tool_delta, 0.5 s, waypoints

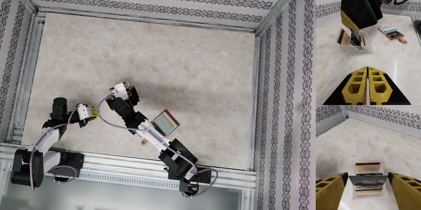R -175 1327 299, -32 59 74, 91 -1 41, 84. L -290 1379 213, 85 46 26, 30 -1 -95, 0. Camera 1451, 0 98 18, 100 0 0

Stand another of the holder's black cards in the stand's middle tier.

R493500515503503498495 L500500500500500500500
